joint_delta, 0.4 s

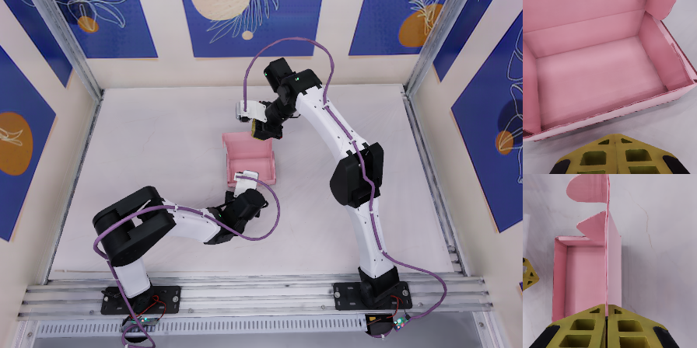R joints 28 132 135 -75 -28 -61, 415 0 177, 3 55 -83, 100 4 6, 1. L joints -57 102 40 22 -37 -26, 305 21 49, 84 -18 -52, -22 -97 -1, 0. Camera -179 -11 955, 51 -1 -86, -2 -100 0

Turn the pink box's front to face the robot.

R499498488499496498499
